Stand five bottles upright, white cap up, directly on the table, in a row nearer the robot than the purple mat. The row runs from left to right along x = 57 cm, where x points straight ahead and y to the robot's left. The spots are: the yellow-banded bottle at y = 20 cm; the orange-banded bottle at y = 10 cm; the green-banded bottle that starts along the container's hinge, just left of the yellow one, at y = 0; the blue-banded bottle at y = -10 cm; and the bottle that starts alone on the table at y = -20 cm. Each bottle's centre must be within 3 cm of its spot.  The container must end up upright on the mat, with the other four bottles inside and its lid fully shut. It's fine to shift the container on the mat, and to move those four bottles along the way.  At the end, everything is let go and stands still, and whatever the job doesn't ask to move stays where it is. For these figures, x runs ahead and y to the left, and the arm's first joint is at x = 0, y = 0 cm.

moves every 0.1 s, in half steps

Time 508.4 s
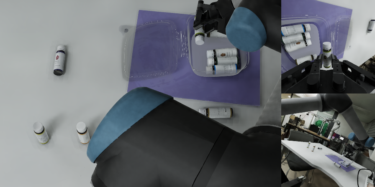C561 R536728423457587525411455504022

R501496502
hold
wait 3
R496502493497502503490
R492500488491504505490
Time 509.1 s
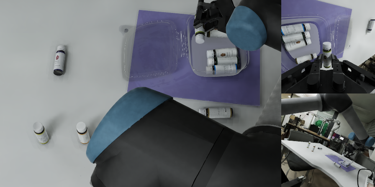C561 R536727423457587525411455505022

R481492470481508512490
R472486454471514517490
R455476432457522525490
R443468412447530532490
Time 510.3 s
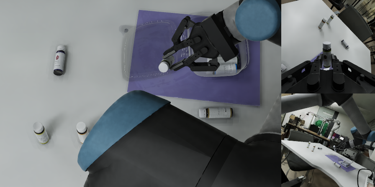C561 R514718391425566491448450570022

R417512372420544546490
R418520374420544546490
R420526375422542546490
R421530379424542545490
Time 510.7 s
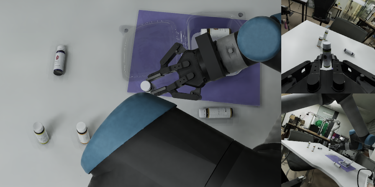C561 R505720378414549487468467588022

R428534388429538543490
R433538399436536539490
R448554419449528532490
R459570437461522524490
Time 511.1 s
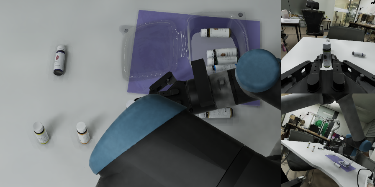C561 R496725364405529490488491599022

R473584458473514516490
R484598473484508509490
R491594484491506505490
R497586490495504504490
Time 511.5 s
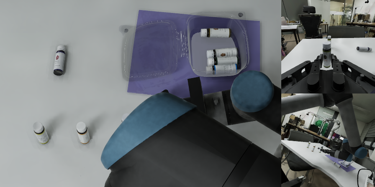C561 R494733361403524492492499600022

R498568492
R498552494
R498536494
R498524494
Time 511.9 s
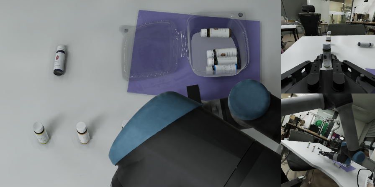C561 R494741360403523493493499600022

R500516494
R501512496
R501510496
R499506496
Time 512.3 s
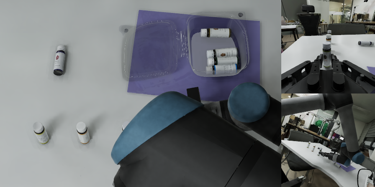C561 R494742360403523493493500600022

hold
hold
hold
hold
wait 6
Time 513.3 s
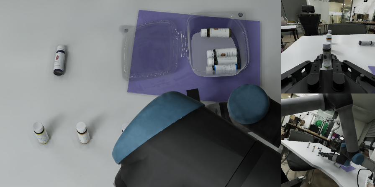C561 R493743359403522493493500600022

R501498502500498500521
R502498501500498500521
R502498501500498500521
R502500501500500500521
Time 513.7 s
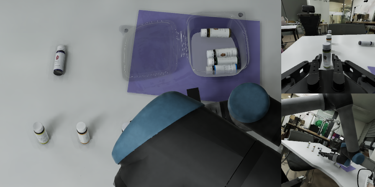C561 R494742360403522493493500600036

R508494500500500500514
R515488500
R536472502
R554454505499502498500
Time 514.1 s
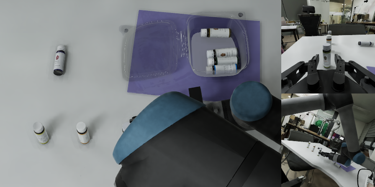C561 R495741360403522493493500600042

R565450517493510490460
R570448526487516483460
R571454544475530472460
R571458559464542462490
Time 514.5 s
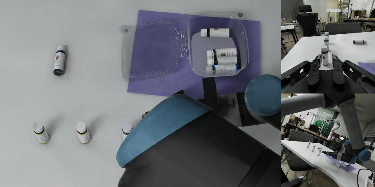C561 R503735363404528497499506600020

R574462570455552453472
R575462578450560448487
R578464584446566443500
R579464587445568441500
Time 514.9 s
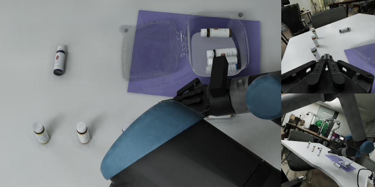C561 R512731372413549510524523594001

R581468587445570441500
R579470587445570439500
R579476587445570439500
R579480587445570439499
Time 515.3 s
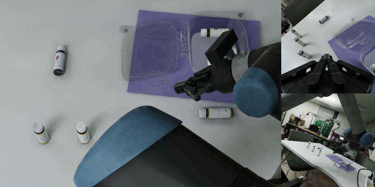C561 R520728381430569517551533579001

R582484589447570438499
R584486588446570436499
R584492590446570436499
R584498588444570437499
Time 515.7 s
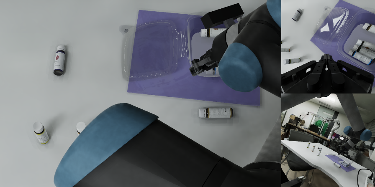C561 R531727393459590513582530549001

R581502585447566440499
R575504580448564442499
R567506572454556449499
R560506564458552454499
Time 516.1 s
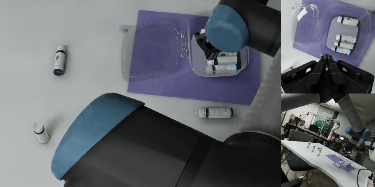C561 R540726402484599500597516520001

R548508551466542462499
R541508540472534469499
R529508529479526477499
R520508519485518484499
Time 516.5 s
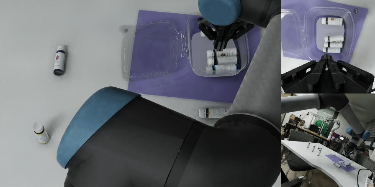C561 R545726408496599490600505505001

R512508511491512490499
R506508507494506493499
R503508503
R501508502
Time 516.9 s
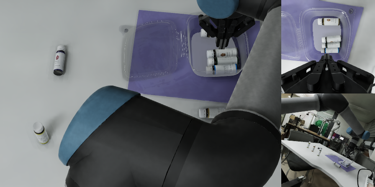C561 R547726409500599486600500500001

R500508500
R500508500
R499506498
hold
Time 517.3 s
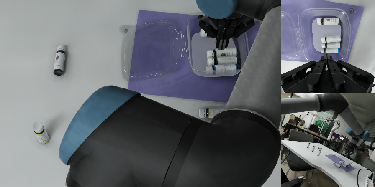C561 R547727409500599486600500500001

hold
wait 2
R501508496504500501499
R500516494506500500499
R500534485515500502499
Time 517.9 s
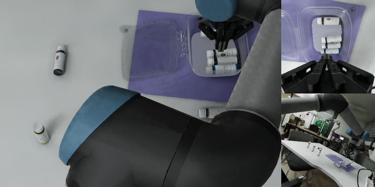C561 R547729409500599486600500500001

R500550477523500500499
R501558475525502501499
R501562475525502499499
R501560481519502501499
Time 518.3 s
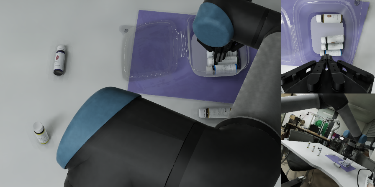C561 R546737406500600495600500499001

R501556487513500501499
R502544493508500500499
R503532497
R504520499
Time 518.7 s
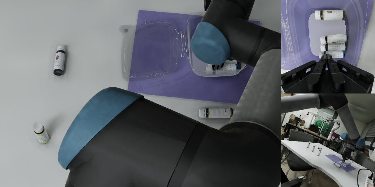C561 R546743405500600500600500499001

R502514499
R502508499
R502504499
R502504499
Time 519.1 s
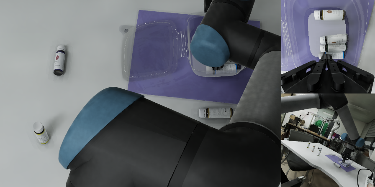C561 R546743405500600500600500499001

R501504498
R501504498
R501504498
R501504498
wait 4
R502504506
R501504512
R501504527
R501504539
R500502550
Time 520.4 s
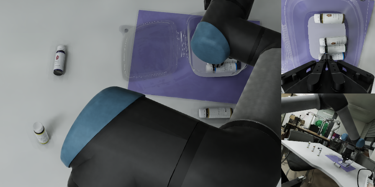C561 R547744408500600500600500500001

R500502558
R501504560
R501504562
R501504562
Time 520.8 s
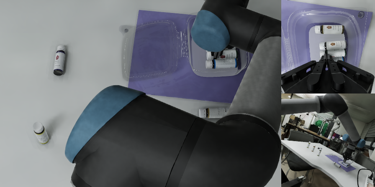C561 R547743415500600501600500500001

R501504562
R500488550
R500474537
R500464521498492501538
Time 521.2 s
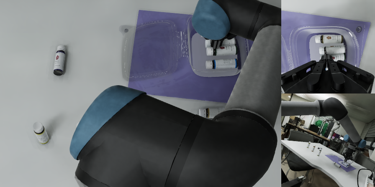C561 R547743421500600500600500500001

R500452508500484500538
R501456498500462500538
R502462491500444500538
R504462484502422499523
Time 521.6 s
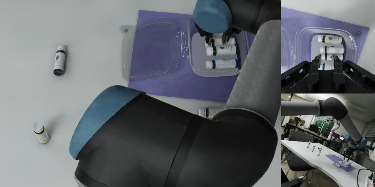C561 R547739421499600499599501513035

R504464478502404499509
R507464473502390499500
R506464471502382499500
R508462471502376499500
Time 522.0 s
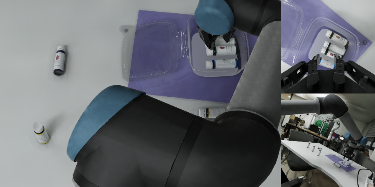C561 R547737418499600499585501553039

R508462469502374499500
R508462471502376499500
R508464471502380499500
R507466473502392499500
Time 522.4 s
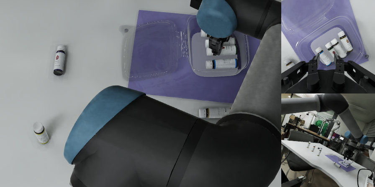C561 R548734414499600499547501588039

R508468477502402499500
R507472481502420499500
R506474484504432499500
R505476490504450499500
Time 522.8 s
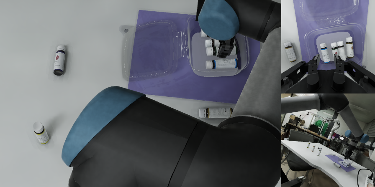C561 R549733411499600499513501599039

R504478493504464499500
R503480497501478498500
R502482499501488498500
R502484501501494498500
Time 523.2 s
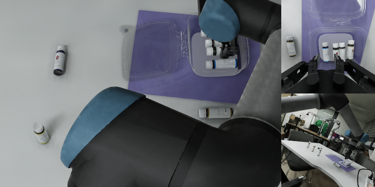C561 R549732410499600499502501600039

R501484502
R501486502
R501486502
R501490502
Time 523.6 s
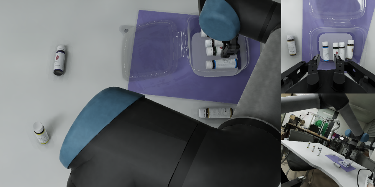C561 R549731410500600499501501600039

R499494502
hold
hold
hold
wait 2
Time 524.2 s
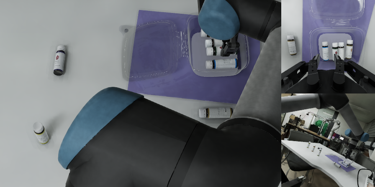C561 R549730410500600500500500600039

R498506499499500496490
R496512499496498493490
R489526497493494481490
R482538497487492470490
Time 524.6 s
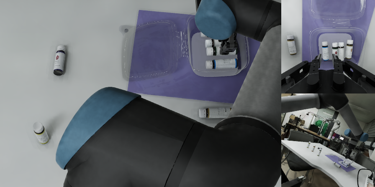C561 R549730411504600499500501600029

R477552494484490461500
R476558495483490455500
R483566492485490463500
R491570492488492472500
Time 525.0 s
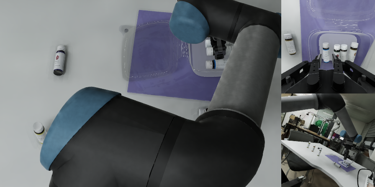C561 R546736410521598494496507600029

R500568492491496484500
R506566492495498491500
R506556492
R506548492
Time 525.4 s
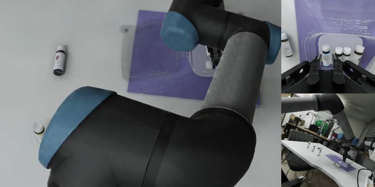C561 R547742410526596492495509599029

R504536493
R504526493
R503520495
R503516495
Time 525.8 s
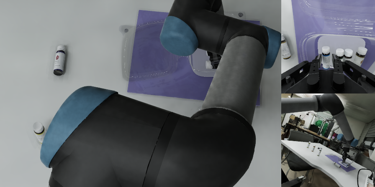C561 R547745410526596492495509599029

R503512495
R501508498
R501504498
hold
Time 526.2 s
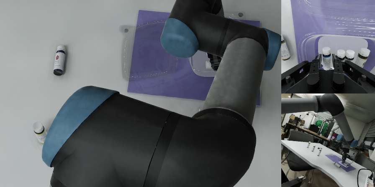C561 R547746409526596491495510599029

hold
hold
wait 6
R500498500500500500471
R501498502500500500471
